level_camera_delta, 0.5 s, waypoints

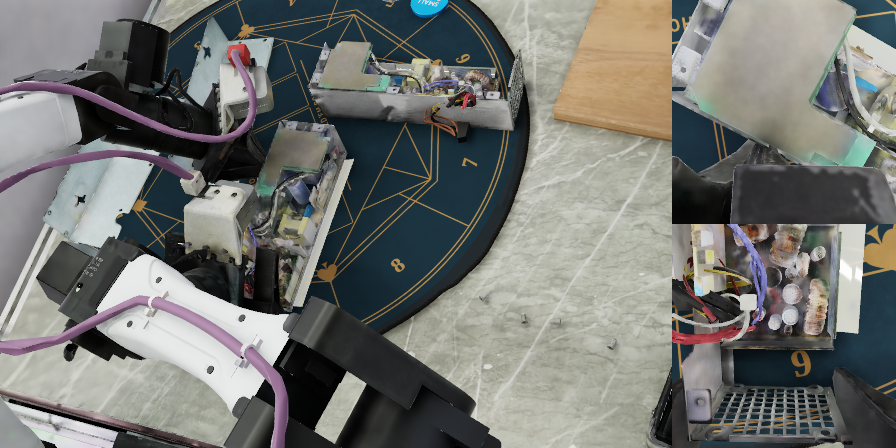R -312 668 302, 16 80 57, 95 3 -31, 67. L -298 660 475, 68 73 11, 16 0 -99, 0. Camera 701, -27 83 48, 95 31 0

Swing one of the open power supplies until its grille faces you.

R503503487495496496487 L503500497499501498500
